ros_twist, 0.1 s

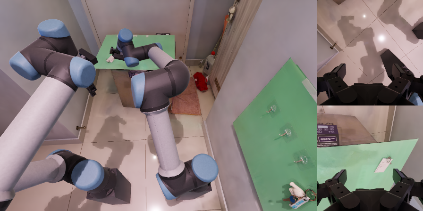R 774 177 126, 46 31 -83, -2 94 34, 85. L 327 257 299, 1 2 -100, -66 -75 -2, 85. Camera -161 -45 847, 57 -3 -82, -6 -100 -1

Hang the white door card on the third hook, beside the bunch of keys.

right_twist: {linear: {x: 0.130, y: 0.121, z: -0.097}, angular: {x: 0.47, y: 0.08, z: -0.68}}
right_gripper: {position: 0.085}
left_twist: {linear: {x: 0.000, y: 0.000, z: 0.000}, angular: {x: 0.00, y: 0.00, z: 0.00}}
left_gripper: {position: 0.085}
